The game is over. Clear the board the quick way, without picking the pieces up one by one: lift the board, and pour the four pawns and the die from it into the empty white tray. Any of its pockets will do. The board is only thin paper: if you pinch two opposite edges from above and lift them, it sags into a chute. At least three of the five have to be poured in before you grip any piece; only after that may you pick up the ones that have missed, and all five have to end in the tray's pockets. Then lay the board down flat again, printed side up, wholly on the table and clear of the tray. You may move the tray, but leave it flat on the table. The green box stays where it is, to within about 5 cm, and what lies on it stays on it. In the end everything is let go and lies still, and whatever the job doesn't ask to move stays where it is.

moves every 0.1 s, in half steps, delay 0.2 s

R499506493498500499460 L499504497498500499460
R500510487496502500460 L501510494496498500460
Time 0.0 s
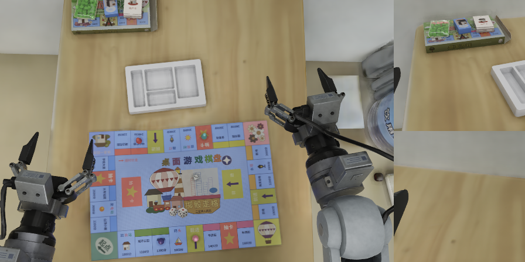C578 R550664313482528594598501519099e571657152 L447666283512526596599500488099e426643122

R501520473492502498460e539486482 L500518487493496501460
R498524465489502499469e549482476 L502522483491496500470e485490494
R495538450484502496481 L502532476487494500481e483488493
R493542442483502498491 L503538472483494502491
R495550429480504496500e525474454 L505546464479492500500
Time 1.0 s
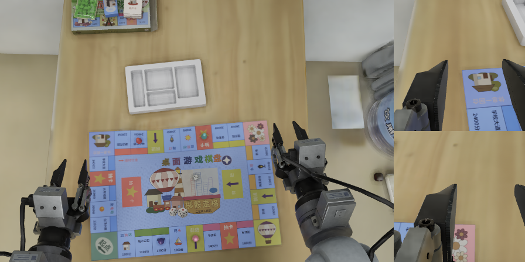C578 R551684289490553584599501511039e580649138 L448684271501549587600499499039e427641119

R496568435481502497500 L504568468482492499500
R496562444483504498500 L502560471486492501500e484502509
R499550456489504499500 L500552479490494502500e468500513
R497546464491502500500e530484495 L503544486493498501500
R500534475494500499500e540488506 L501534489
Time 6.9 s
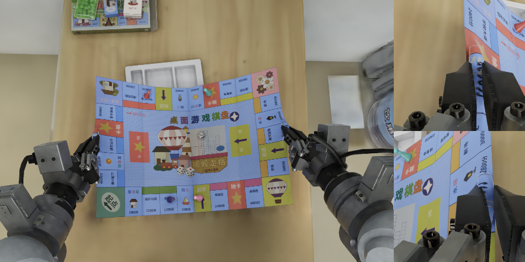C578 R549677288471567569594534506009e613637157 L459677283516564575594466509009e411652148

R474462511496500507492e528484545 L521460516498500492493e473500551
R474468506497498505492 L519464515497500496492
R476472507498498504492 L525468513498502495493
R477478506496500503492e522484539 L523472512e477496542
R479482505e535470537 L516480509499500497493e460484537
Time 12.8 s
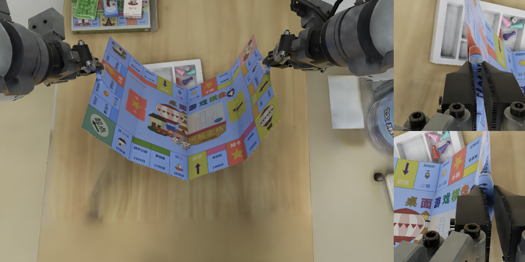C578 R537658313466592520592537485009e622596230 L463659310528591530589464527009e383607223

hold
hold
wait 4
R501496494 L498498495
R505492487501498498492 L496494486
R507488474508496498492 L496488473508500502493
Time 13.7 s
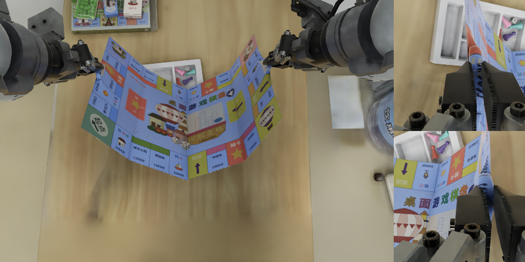C578 R537658313466592520592537485009e622596230 L463659310528591530589463528009e383607223

R508488464514496496492 L496486461513502505493e467476464
R508496452515496497492 L500492450515506506493e464474458
R504504446517496498492e538486446 L498498449517506507493
R509520432519496494492e543484432 L497514433519506508493
R512532418521494491492 L495526416521506511493
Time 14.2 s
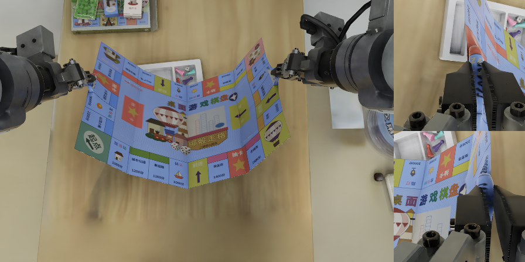C578 R540655306469590529593536490009e628594220 L460657303525589538590464525009e376603214

R508546400524492490492 L495538400522508514493
R507552393524490488492 L500542391523510517493
R504560391523490487492 L499550393525510518493
R505562398524494485492 L503552397523508517493
R505580403525494486492 L498572402522506519493
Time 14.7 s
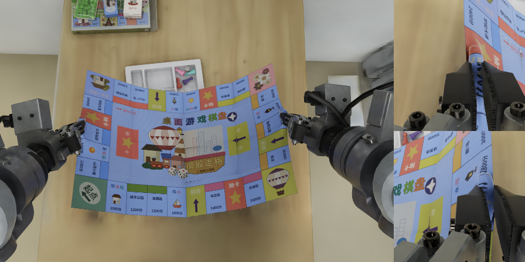C578 R546664288476583550596528501009e638591201 L455665284515581557595472515009e368601196

R504596404526494485492 L500586407525506520493
R508610413520498484492 L496602414519502519493
R503612427516500486492 L498604428514502516493e522570476
R507592456508500489492 L492586460507500513493e519558481
R511574474498500490492e486546497 L488570476500498509493
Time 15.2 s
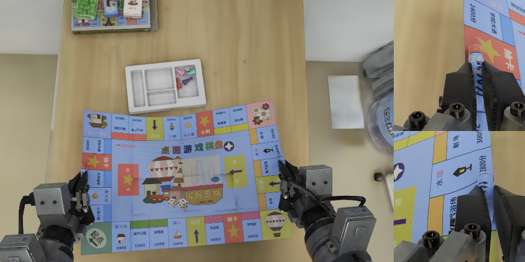C578 R548683270485569571599512509009e639595192 L453683265504566575599487506009e368606187

R511552497499502493492e488538496 L491548495501498507493
R510550498499502493492 L491550495498498508493
R508546502501502494492 L496546498499500506493
R507546499498502495492 L496546498499500506493
R506544497498502495492 L497542496
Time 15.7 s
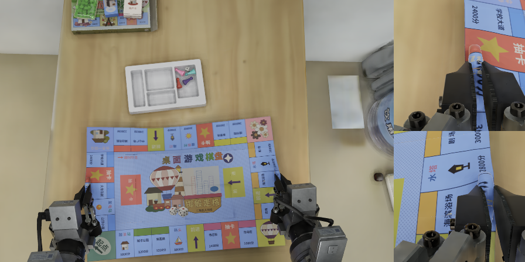C578 R550698267490568572600505509009e636605193 L451698261498565576600494507009e371615185

R505540498 L497538496500498504493e515530490
R504536497500500496492 L499534497e515528490
R504530497 L499530497500498504493
R502522496 L498518499
R504516497 L499514497
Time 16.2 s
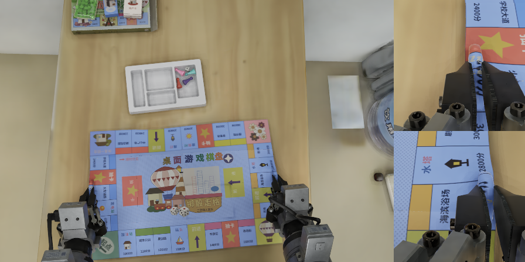C578 R551708267494568573600501508009e633611195 L450708260495565576600498507009e375622184

R501510498 L498508499
R503506499 L498504499
R504504497
R504502497
R504502497
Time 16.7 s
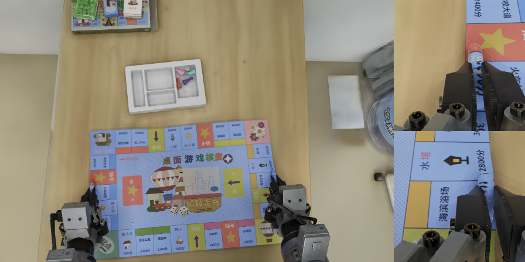C578 R551710267494568573600501508009e632612195 L450710260495565576600499508009e376624184

R504502497
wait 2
R503500499499502497531 L498500499500500500531
R502500501501502498531 L498500499500500500531
R496498500500500500524 L498498499500500500524
R491498500499498502507 L502496501500500500507
R493486501 L503486499
R498474504 L504476500
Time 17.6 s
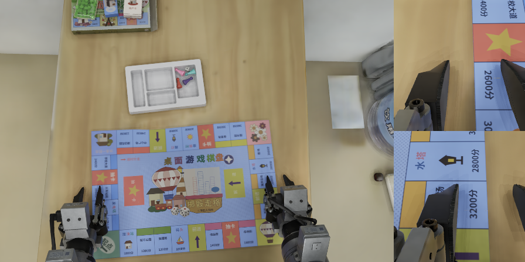C578 R552711266495569572600499507037e632612195 L450710260494565576600500508037e375623184

R501452503 L505452503
R501436503 L504432505
R496426503 L509422505e485476485
R496424503 L510424503e487478482
R496442503 L510442498
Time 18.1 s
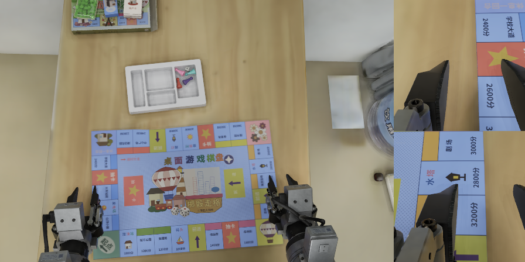C578 R552701266495569572600499508038e635608194 L449701260493565576600501508038e373620184

R496458503 L509456500
R499478502 L506478501
R501490503 L505488503
L504494502
L504494502
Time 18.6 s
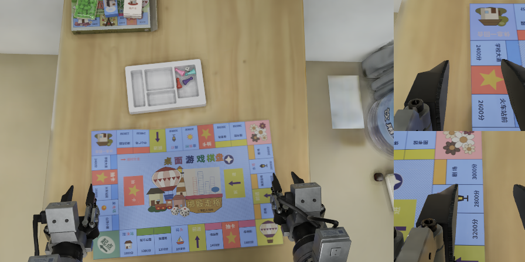C578 R552691266494569572600500508038e637603193 L450691260493565576600500508038e372617182

L504496502
L504496502
L504496502
hold
hold
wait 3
